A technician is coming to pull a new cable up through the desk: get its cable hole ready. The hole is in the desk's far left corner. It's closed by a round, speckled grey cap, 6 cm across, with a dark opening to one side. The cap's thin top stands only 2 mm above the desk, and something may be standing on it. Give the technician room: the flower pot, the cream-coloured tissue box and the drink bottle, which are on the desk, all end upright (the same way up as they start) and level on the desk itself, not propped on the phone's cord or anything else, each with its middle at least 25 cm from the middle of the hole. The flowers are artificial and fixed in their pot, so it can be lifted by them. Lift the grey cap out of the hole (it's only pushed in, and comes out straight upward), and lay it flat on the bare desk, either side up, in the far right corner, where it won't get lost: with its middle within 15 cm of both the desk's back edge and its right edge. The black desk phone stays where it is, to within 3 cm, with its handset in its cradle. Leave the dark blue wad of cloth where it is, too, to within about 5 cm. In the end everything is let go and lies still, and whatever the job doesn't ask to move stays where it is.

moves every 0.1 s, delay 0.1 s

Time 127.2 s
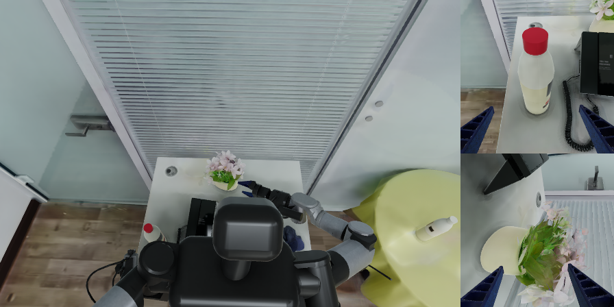C556 R515786393416535541468406515075e611730314 L422774317503550586600500497102e413675231

hold
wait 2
L490505501498499500500
L479510501496498500500
L464517506493497502490
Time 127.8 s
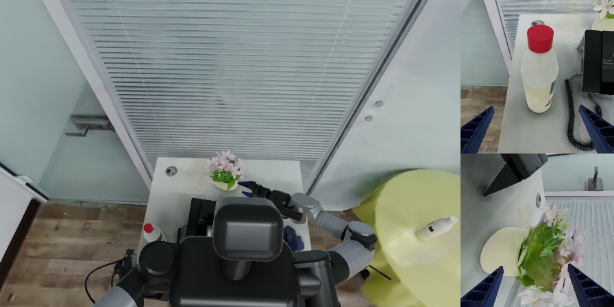C556 R515786393416535541468406515075e611730314 L419775317502552585600500498102e413676231

L454521511490497503490
L451517524489499503486
L453515534488501503490
L462506549490504502495
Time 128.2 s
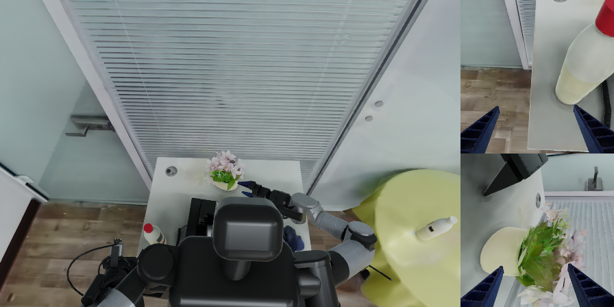C556 R515786393416535541468406515075e611730314 L402784322498566575600503500087e410685231

L464503558488504502500e466566526
L474494568490507503500e443537552
L487489568492510502500
L496491563492510500500
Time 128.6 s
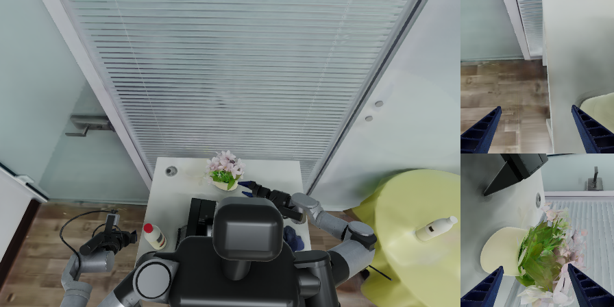C556 R515786393416535541468406515075e611730314 L392785345503578563600504491084e399705242

L498491562493509500500
L502493561493506500500
L503493561493503500500
L507493561494500500500
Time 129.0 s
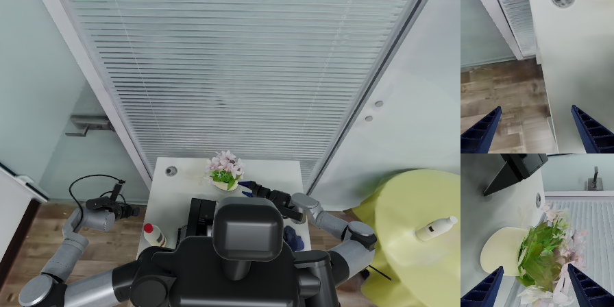C556 R515786393416535541468406515075e611730314 L394782370510584553598501480084e384701272

L507494555495497500500e499498563
L504495535e502512535
L512496539499494500500
L518497551498489501500
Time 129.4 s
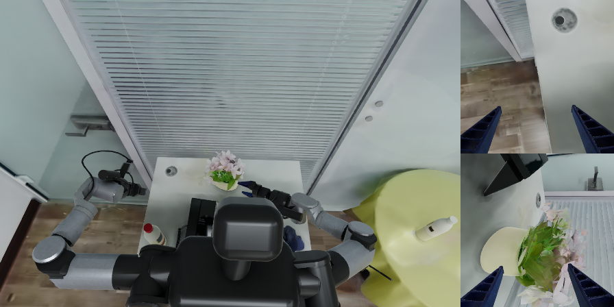C556 R515786393416535541468406515075e611730314 L397781389508588548599500484084e384701297

L529498559500486501500
L531503556502482501500
L533515550503481500500
L533522546504480500500
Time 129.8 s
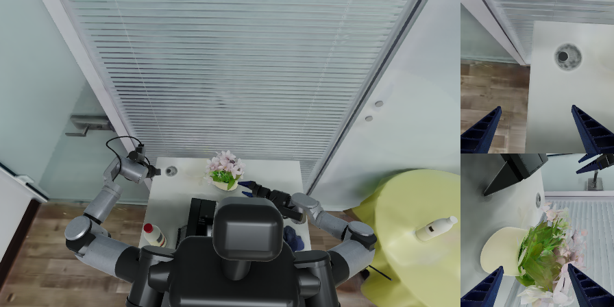C556 R515786393416535541468406515075e611730314 L408783411495587548600501508084e394716317

L533532538504479501500
L533535535505480501500
L526537525504484501500
L518535520504487501500
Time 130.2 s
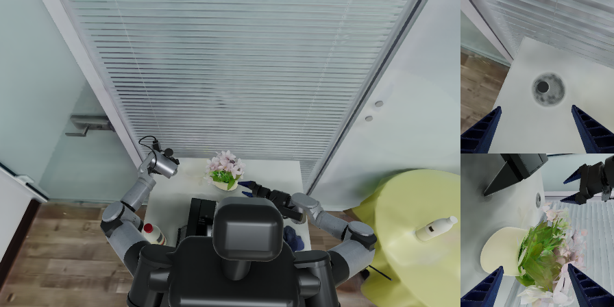C556 R515786393416535541468406515075e611730314 L424798428478583551592500540084e415729333

L506534513502492501500
L501533509500497500500
L494527506
L495523505
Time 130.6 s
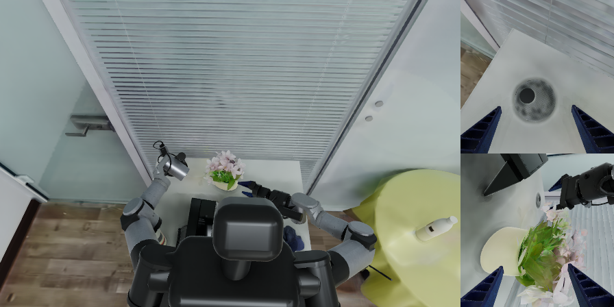C556 R515786393416535541468406515075e611730314 L426810432475582551589499546084e426733338

L496512503
L498503500
L499498502
L500498502
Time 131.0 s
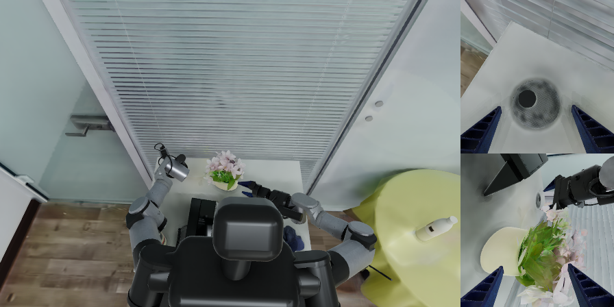C556 R515786393416535541468406515075e611730314 L425815432474583550589500547084e430734339

L500498501
hold
hold
L498500500
hold
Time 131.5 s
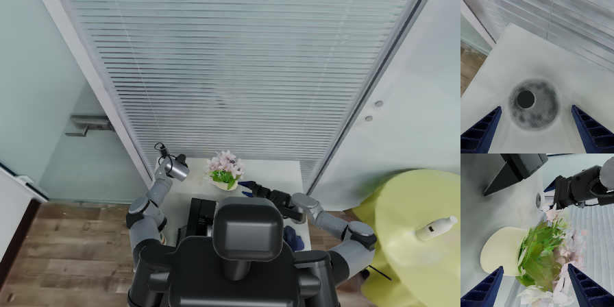C556 R515786393416535541468406515075e611730314 L425815433474582551589499546084e430734339

hold
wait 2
L499501501
L499503501
L500505500501500500500
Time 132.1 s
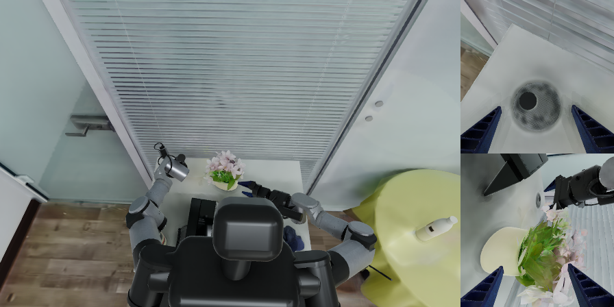C556 R515786393416535541468406515075e611730314 L425815433474582551588500547084e430734339

L501504500
L500506498
L501506499
L500505499
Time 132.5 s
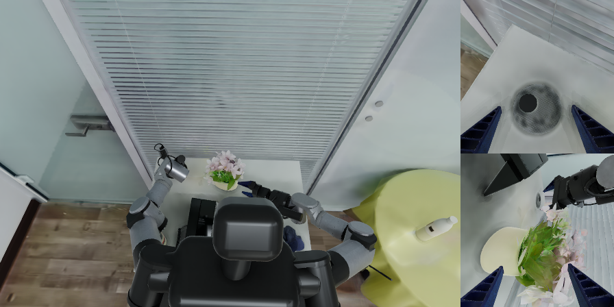C556 R515786393416535541468406515075e611730314 L424816433474582552588499547084e431734339

L501504499
L502503500
L502504500
L501504500
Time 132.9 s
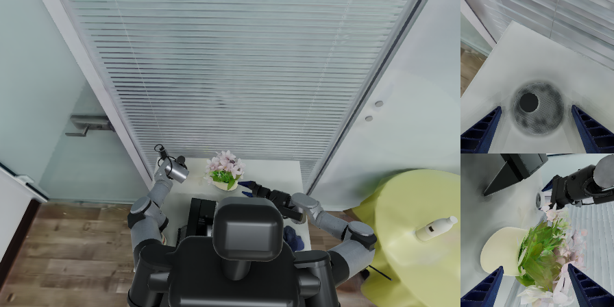C556 R515786393416535541468406515075e611730314 L424818433474582551588499547084e432734339

L502504500
L502504500
L502504500
L501504500
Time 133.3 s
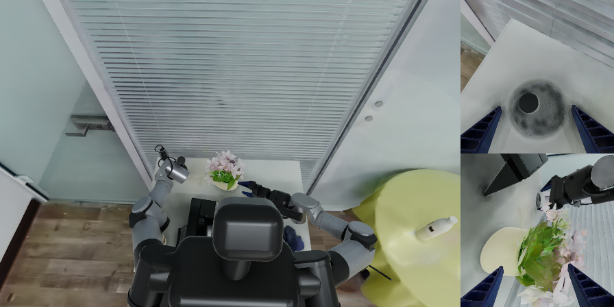C556 R515786393416535541468406515075e611730314 L424819433474582551588499547084e433735339

L502504500
L502505499
L500500500
L500500500
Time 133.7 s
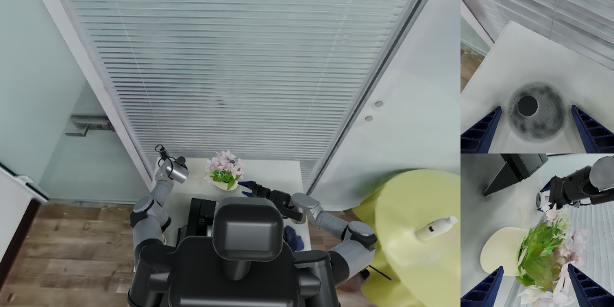C556 R515786393416535541468406515075e611730314 L424819434474581552589499546084e434734340

hold
hold
L503501500
L502501500
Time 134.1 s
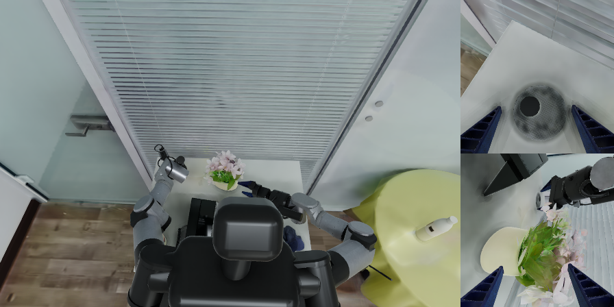C556 R515786393416535541468406515075e611730314 L423819434473582551588500547084e434734340

L502500500500500500460
L501500500500500500460
L501496500500500500468
L499493499500499500478
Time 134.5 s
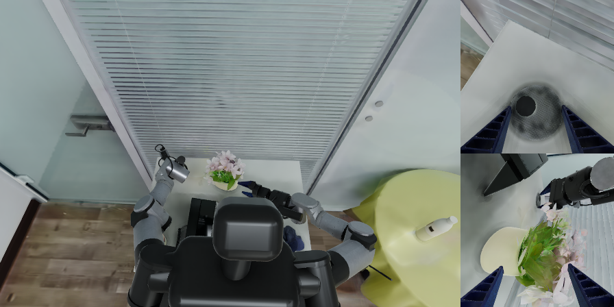C556 R515786393416535541468406515075e611730314 L424819434474582551589499546061e434734340

L499487500500500500478
L499484499500500500478
L499485500
L500488500
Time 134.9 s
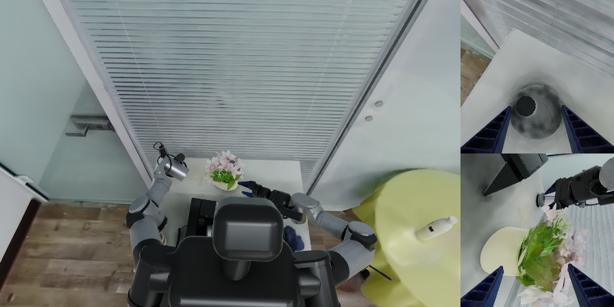C556 R515786393416535541468406515075e611730314 L424813434474582551588499547061e430733339

L499494500
L499498500
hold
hold
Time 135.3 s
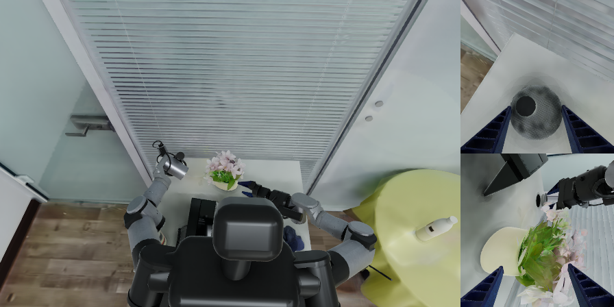C556 R515786393416535541468406515075e612730314 L424811434474582551588499547061e428733339

R502497500495502503500 L503495497502500500490
R504493499491504506500 L506490496504501499490
R506487497485506511500 L509486495505502498490
R508483496479507515500 L511482494506502497490
R510482497477508515500 L515478493508503497490
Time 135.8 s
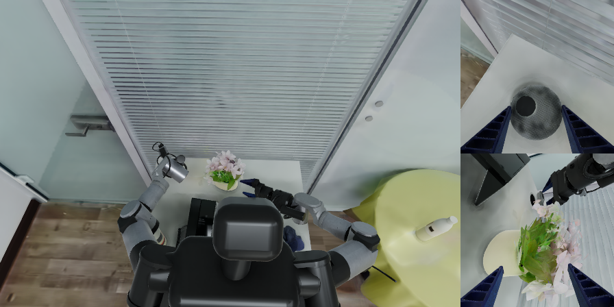C556 R517782392415532542483408534075e614728313 L427807432476579556589494546061e422734335

R509481497477508516500 L516476491509503497490
R507481496477507516500 L520472489510504495490
R508482497476508516500 L522469489511504494490
R508482498476507516500 L523467488512504494490
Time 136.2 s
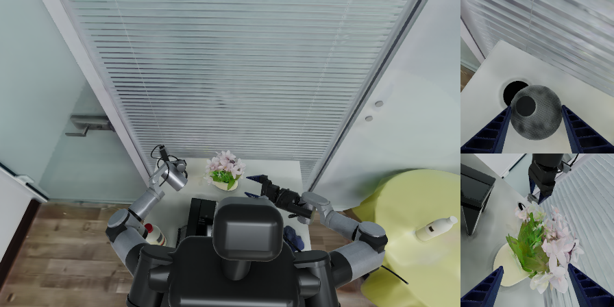C556 R521774391413525543510425565075e617723311 L434796428484572567590482541061e413736327

R507483497476507517500 L524467487512505494490
R507485499476507516500 L525467487511506493490
R505486498475506516500 L526467488511506493490
R505486500476506516500 L526467488511506492490e492507478
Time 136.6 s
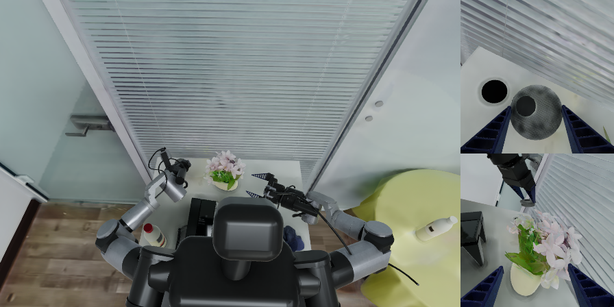C556 R525768390412518545535459584075e620718310 L444782423496561579590467530061e406737318

R504487500476506517500 L527468488511507490490e493507477
R504488501476505517500 L527469488511508490490
R503489502476505516500 L527470488510509490490
R504490504475505516500 L529471489509510489490
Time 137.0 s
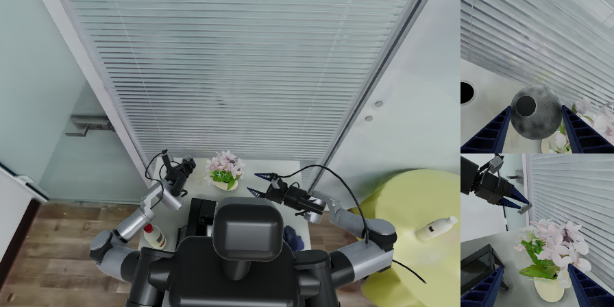C556 R527762391413512547548503588075e621714311 L455769418513547587586451514061e403739309

R503490503475504516500 L530472489509511488490
R503491504476504516500 L532476489508511488490
R503492504476505516500 L533479490507512488490e500504489
R503492503475504516500 L535480491506513487490
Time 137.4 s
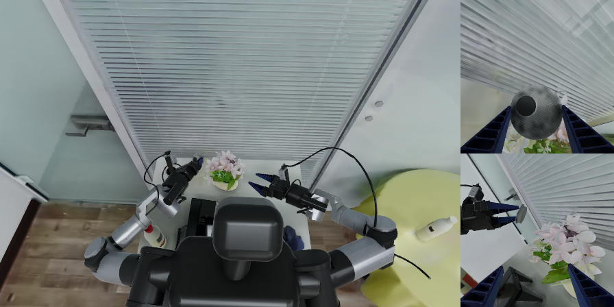C556 R528758392414507550547547575075e621711312 L469758414535532588576436493061e400739304

R502491503475503516500 L535481492505513487490
R502492504476503516500 L536487492503513489490
R503492503476503516500 L538489493502514489490
R503492503475503516500 L540491493501514490490
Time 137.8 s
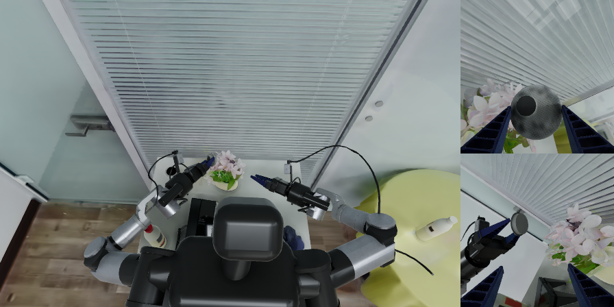C556 R529755393415504552533582547075e621709314 L485750410557518580559423476061e400738305

R503491503476502516500 L539493494501514491490
R503491503476502517500 L539493494500514491490
R504491503475502517500 L537495495500514492490
R504491502475501517508 L534496495500512493490
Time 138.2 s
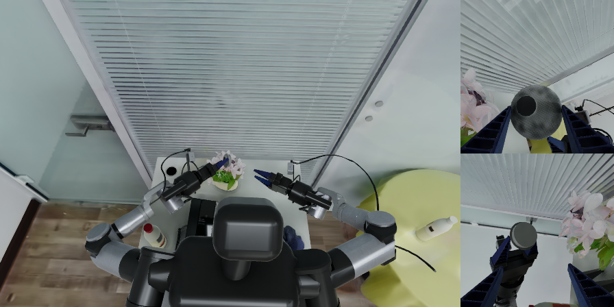C556 R530751394416501554509599512075e621708315 L502746406574508566540415465061e400732315

R504490502476501516508 L528499496499510495490
R504491502477501515508 L524499496499509496490
R503490501478500515500 L520500497499507497490
R501493500484500511500 L516500498499506497490
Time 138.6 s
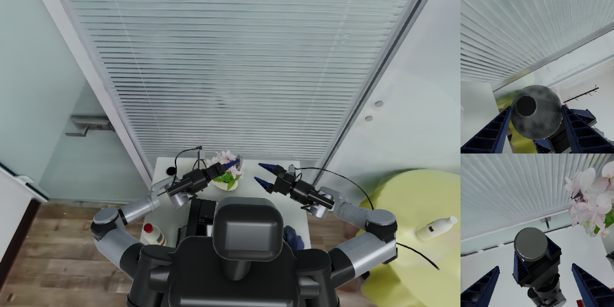C556 R532747395417500555484596475085e621706315 L513745404584502555527412461060e404726325

R501495501490501507500 L514499498499505497490
R500497500495500504500 L507500499
L502501499
hold
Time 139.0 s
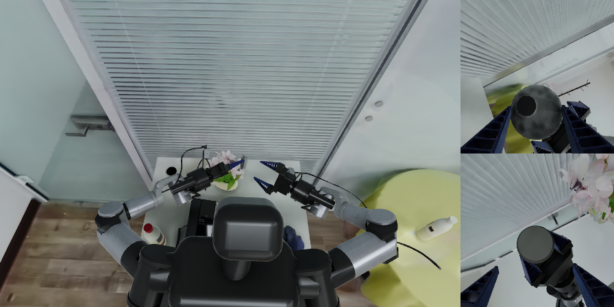C556 R532745395417499556475590463086e621705315 L518744403586500550523411461060e406724329

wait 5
R493500504
R485501507
R479500511
R477499514
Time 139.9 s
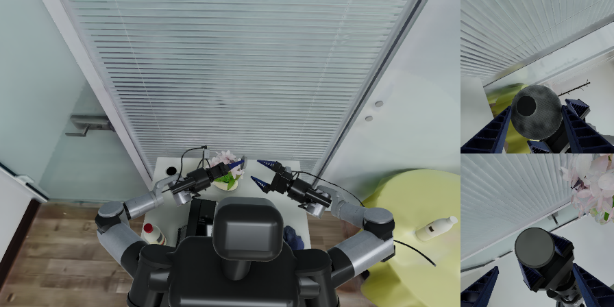C556 R528746397417499555475590463086e619707317 L518745403587500550523411461060e406724329

R481498513
R487499510
R491500508
R492500507
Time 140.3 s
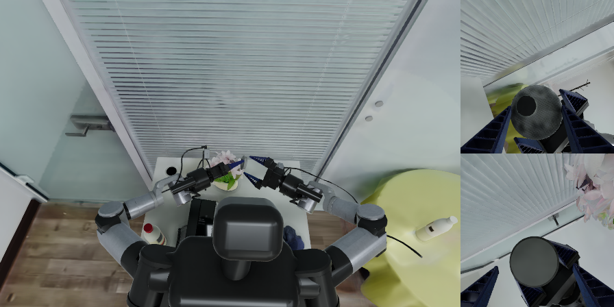C556 R521746401417499555475590463086e616710322 L518745403587500550523411461060e406724329

R495499504500500500460
R499499502500500500460
R501500501500500500460
R501501501500500500477
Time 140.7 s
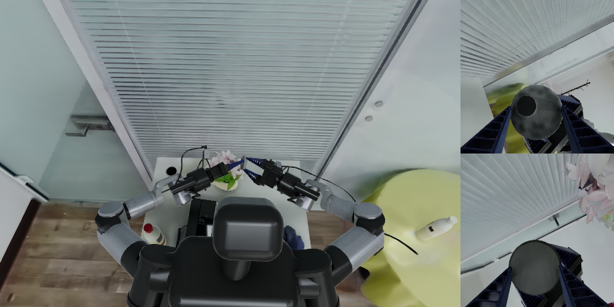C556 R519745403417499555475589463052e615711323 L518745403587500550523411461060e406724329

R500501501500500500480
R500500500500501500480
R501500500500501500480
hold
